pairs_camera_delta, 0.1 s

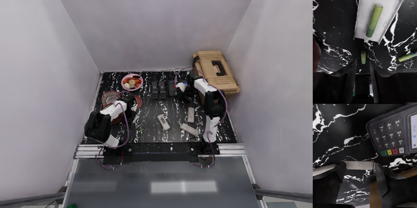R 271 -41 1080, -17 40 90, 45 -78 44, 61. L -210 153 977, -1 54 84, 96 25 -15, 28. Camera 952, 0 -50 -86

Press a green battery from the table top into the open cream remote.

R: position x=+1 y=+6 z=+2 rotation rx=-0.8 ry=-0.4 rz=+0.4 grip=-6 | L: position x=+0 y=+0 z=+0 rotation rx=+0.0 ry=+0.0 rz=+0.1 grip=+1
